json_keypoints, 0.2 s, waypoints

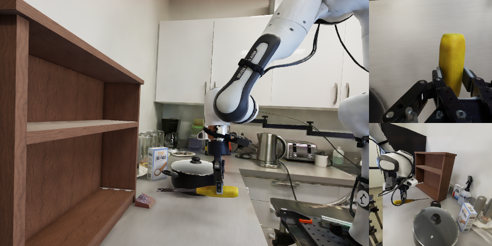R 411 -81 113, -10 10 -99, 8 99 9, 34. Camera 424 530 354, 19 -98 -4, -98 -20 5
{"arm": {"points": [423.4, -92.9, 231.4, 408.7, -107.8, 110.2, 413.2, -53.9, 115.2]}}

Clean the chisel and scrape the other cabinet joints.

{"arm": {"points": [412.4, -48.8, 244.5, 399.4, -42.7, 124.9, 400.3, -22.4, 127.6]}}
